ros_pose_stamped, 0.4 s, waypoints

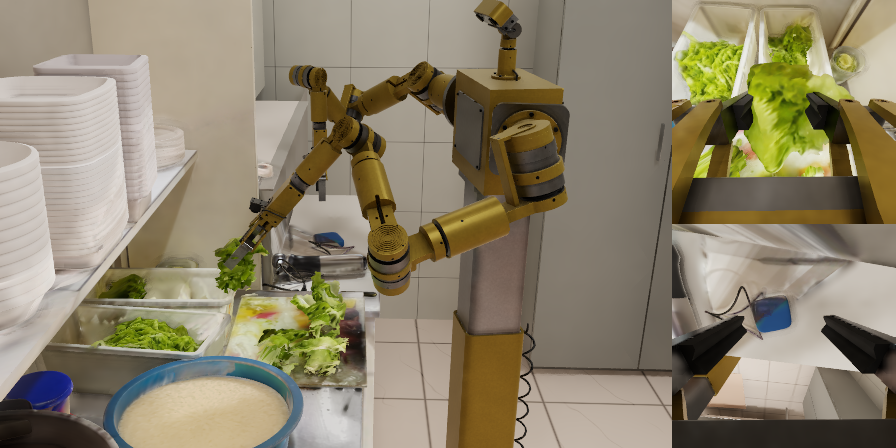R 364 -462 89, -1 1 -100, 0 -100 -1, 91. L 617 275 200, 63 -13 -76, -17 -98 3, 49. Camera 556 1836 842, -10 -93 -34, -99 10 0
right_pose: {position: {x: 0.3643, y: -0.4622, z: 0.0888}, orientation: {x: -1.000, y: 0.002, z: 0.007, w: 0.005}}
right_gripper: {position: 0.0910}
left_pose: {position: {x: 0.6169, y: 0.2747, z: 0.2002}, orientation: {x: 0.935, y: -0.077, z: 0.343, w: 0.044}}
left_gripper: {position: 0.0492}

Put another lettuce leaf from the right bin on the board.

right_pose: {position: {x: 0.3645, y: -0.4623, z: 0.0889}, orientation: {x: -1.000, y: 0.002, z: 0.007, w: 0.005}}
left_pose: {position: {x: 0.5776, y: 0.3165, z: 0.1864}, orientation: {x: 0.941, y: -0.058, z: 0.331, w: 0.025}}
left_gripper: {position: 0.0496}
